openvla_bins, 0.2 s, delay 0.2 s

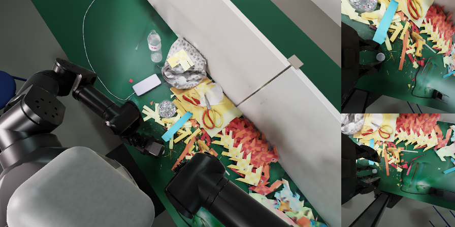R 55 230 712, 0 23 97, -66 73 -17, 56. L -52 192 904, 45 41 80, -41 88 -22, 33. Camera 940, 0 -24 -97

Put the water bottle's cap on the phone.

128 128 128 128 128 128 156 128 126 120 128 128 128 0
